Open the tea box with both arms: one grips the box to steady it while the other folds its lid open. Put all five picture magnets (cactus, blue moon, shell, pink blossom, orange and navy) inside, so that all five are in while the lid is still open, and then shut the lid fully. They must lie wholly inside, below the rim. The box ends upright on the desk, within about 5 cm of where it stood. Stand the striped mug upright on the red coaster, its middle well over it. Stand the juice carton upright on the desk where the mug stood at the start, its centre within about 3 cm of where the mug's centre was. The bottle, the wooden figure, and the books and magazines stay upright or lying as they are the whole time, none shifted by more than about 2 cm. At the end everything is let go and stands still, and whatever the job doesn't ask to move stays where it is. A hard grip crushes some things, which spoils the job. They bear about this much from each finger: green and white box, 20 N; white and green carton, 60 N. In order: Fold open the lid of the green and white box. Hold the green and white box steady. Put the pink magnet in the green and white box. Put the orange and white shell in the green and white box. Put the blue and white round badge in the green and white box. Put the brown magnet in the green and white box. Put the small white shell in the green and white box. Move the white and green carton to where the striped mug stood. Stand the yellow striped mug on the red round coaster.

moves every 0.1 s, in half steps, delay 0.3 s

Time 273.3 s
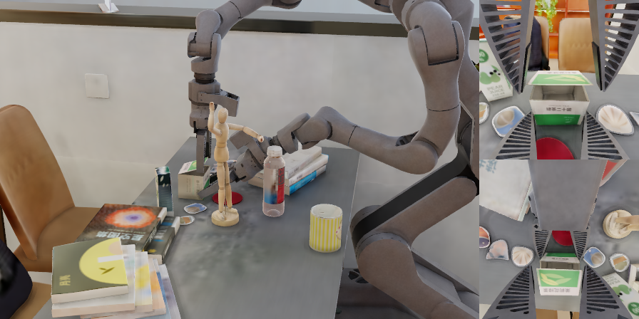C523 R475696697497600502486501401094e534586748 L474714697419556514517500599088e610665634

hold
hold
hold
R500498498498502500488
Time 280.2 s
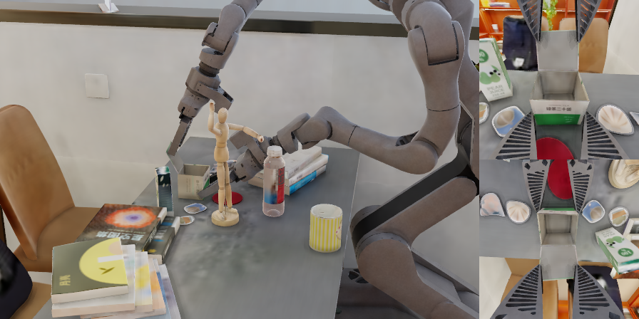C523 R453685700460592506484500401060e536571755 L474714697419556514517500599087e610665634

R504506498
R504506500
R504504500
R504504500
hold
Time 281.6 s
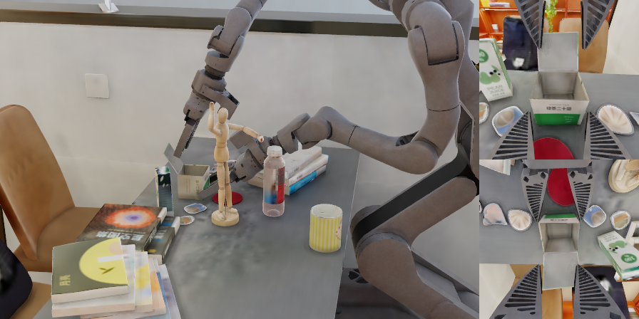C523 R459687701461592508478499402064e536570756 L474713697419556515517499598099e610665634

R517498515496522496500 L546450488486490493500
R517498515496520496500 L540446492486490493500
R517500513496518496500 L530442491488492499500
R519504515496520496500 L522432491488496503500
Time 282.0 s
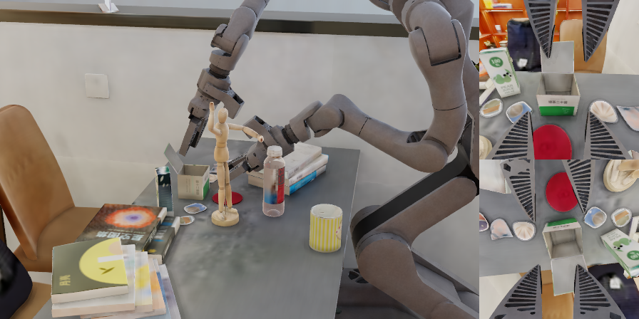C523 R463687704464593510465497406064e537569758 L484706696419558511515503599099e616665636

R517506515496520496500 L518428489488496505500e487498519
R512504509498514496500e500514510 L510450492492498504500
R512504509498514496500e498514508 L511450487502500506500
R513508515498518496500 L517442477508500508500
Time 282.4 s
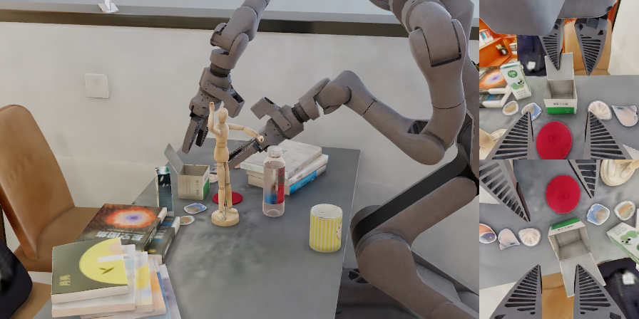C523 R466687708467594513453496412064e537570760 L490693695420560502511512599099e616664643

R517508517496522496500 L525436477512500509500
R512504507498514498500 L517464487508500506500
R517506513498516496500 L521472479518500503500
R523512519496526494500 L529462465532500505500
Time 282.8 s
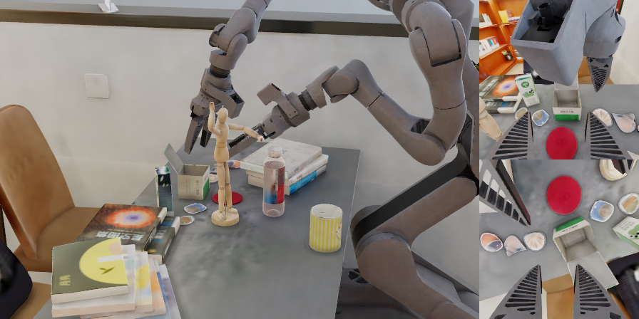C523 R468689711471594515443496418064e537572761 L492681691417555502509511599099e618664642

R523514525496532494500 L536466450536498506500
R523514527498532494500 L540480452538498504500
R521514527498530494500 L544490450538498500500
R521516525498532494500 L546492444538496500500
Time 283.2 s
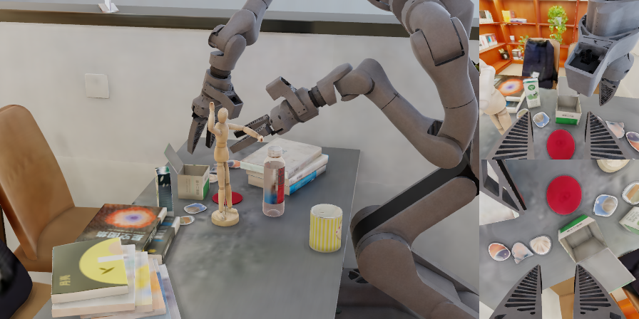C523 R471691715475595518432496427064e537574762 L496674685415551510509495599099e628663635

R519514521498528496500 L546494442532500503500
R515512517498524496500 L545494440524504505500
R515510513498522496500 L544494444520506505500
R515512515498522496500 L542492444512514509500
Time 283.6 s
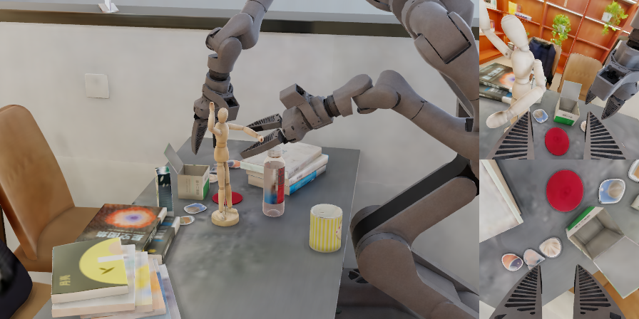C523 R475694721482596521418498443064e537577763 L503671674413545522508469595099e650654626

R517514517498524496500 L537490440505520512500
R515512513498522498500 L534496450502520510500
R515514515500524498500 L528498451495524512500e519452437
R517518519500528498500 L525500441487528515500e507454424
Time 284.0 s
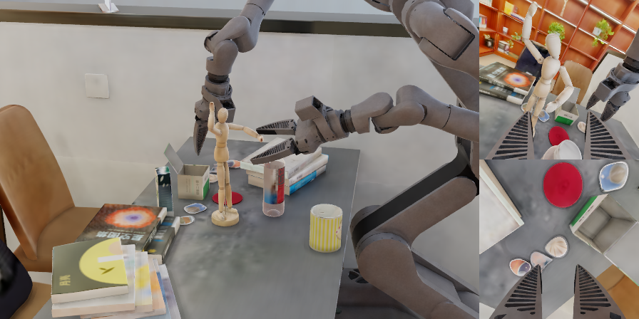C523 R477697726487597523410499456064e536580763 L511668661413536533517459590099e668640617

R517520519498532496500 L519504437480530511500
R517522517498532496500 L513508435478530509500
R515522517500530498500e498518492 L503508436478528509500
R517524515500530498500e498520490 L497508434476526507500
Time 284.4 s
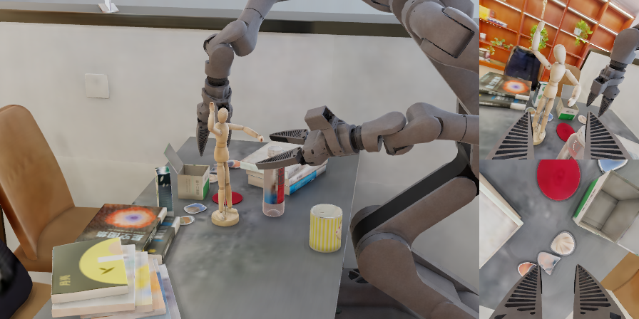C523 R480700730493597525404500473064e536583763 L516667649417531546536467587099e672631605

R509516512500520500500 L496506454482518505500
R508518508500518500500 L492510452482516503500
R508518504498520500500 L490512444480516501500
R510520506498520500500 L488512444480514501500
